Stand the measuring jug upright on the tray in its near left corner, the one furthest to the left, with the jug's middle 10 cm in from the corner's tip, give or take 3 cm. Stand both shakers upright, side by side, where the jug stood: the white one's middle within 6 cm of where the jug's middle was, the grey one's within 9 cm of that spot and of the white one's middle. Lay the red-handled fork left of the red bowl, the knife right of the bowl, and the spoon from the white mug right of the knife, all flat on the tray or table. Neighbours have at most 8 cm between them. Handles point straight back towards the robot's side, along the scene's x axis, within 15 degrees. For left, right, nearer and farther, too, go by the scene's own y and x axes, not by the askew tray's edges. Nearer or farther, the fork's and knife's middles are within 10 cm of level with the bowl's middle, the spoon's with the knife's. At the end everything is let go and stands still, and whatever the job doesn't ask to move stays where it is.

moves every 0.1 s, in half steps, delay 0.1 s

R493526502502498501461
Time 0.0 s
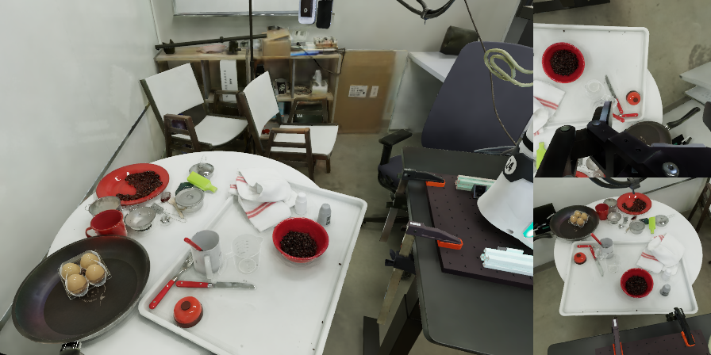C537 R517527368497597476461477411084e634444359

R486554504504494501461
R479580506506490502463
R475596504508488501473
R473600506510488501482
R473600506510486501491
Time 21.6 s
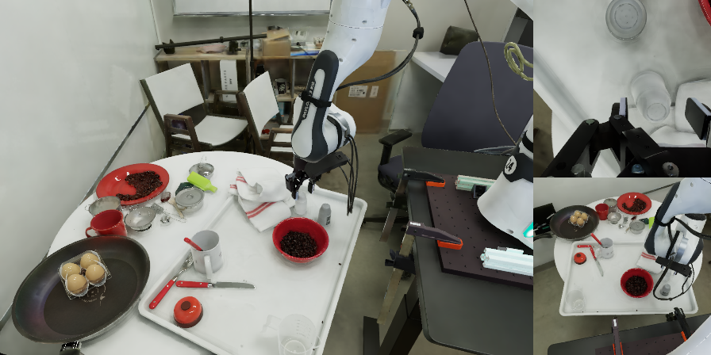C537 R529668445501600500416501446056e563503410

R496522505
R496520505
R497520503
R497520503
R497520503
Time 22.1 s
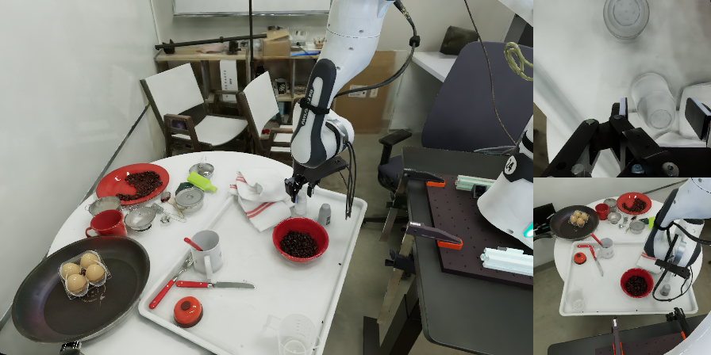C537 R529672445501600500416501446056e562507411

R497516503
R497510501
R497504501
hold
hold
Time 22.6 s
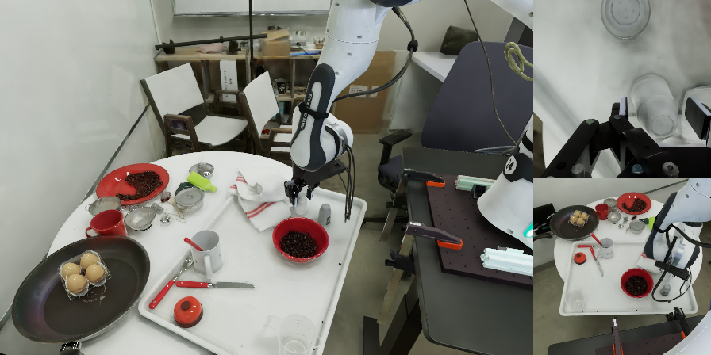C537 R529674446501600500416501446056e562509412

hold
hold
hold
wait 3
R500500500500500500460
R500500500500500500460
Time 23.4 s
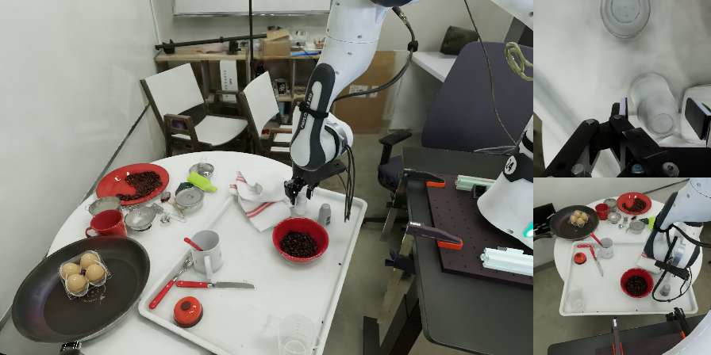C537 R529674446501600500416501446054e562509412

R500500500500500500460
R500500500500500500460
R500500500500500500462
R500500500500500500462
R500500500500500500462
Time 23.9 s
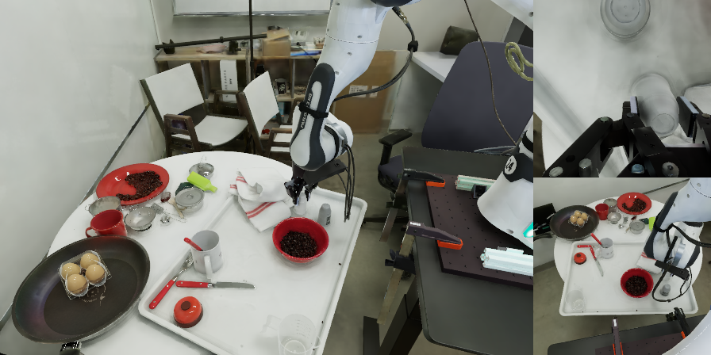C537 R529674446500600500416501446038e562508412

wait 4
R500486500
R500470500
R501440498
R501412496
R489400471
R478398444
R470414420
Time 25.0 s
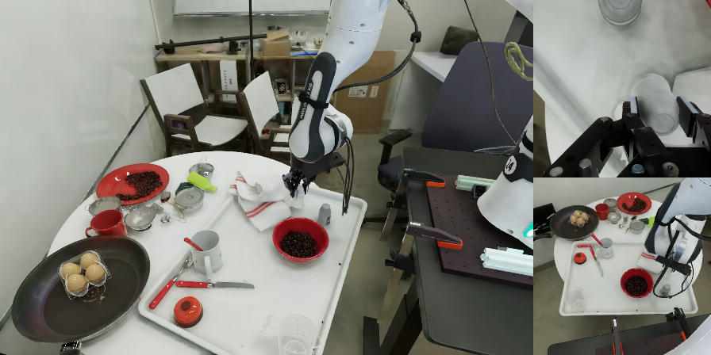C537 R525664446498600502416499446038e562503409

R464432404496502494490
R463448401496504492490
R464460404496504492490
R466466411496504492490
R467468415498504493490
